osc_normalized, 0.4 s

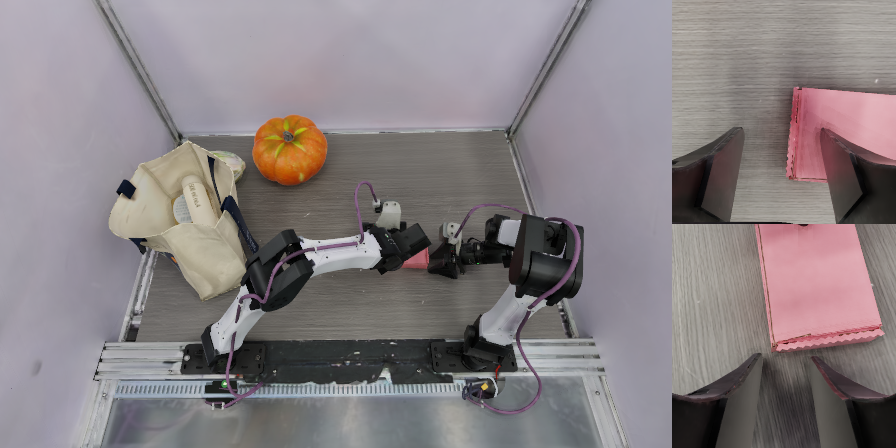R 249 -241 20, 17 86 -47, 98 -20 -3, 40. L 289 -96 44, 71 3 -70, 3 -100 -1, 65. Camera -168 12 962, 50 1 -87, -1 -100 -2

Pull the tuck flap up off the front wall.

[0.003, 0.004, -0.003, 0.000, 0.000, 0.000, 0.08, 0.006, 0.000, -0.007, -0.001, 0.000, 0.000, -0.48]
